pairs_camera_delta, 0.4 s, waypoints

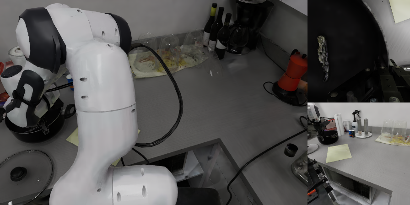R -469 124 969, -3 66 75, 66 57 -48, 4. Camera 874, 0 -69 -73

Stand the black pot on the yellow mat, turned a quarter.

position x=+28 y=-24 z=-43 rotation rx=+0.5 ry=+7.1 rz=+7.7 grip=-4
